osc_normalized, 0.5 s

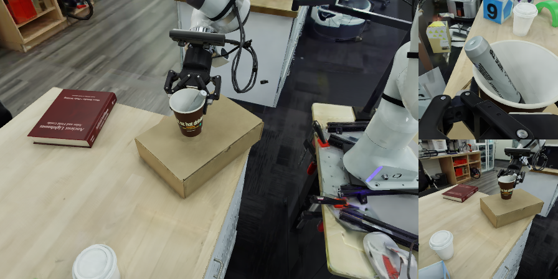R 551 104 186, 2 88 -48, 100 -2 0, 81. Camera 404 617 640, 12 -68 -73, -98 -17 0

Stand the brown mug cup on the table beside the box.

[-0.027, 0.406, 0.005, 0.001, -0.014, -0.027, -0.85]
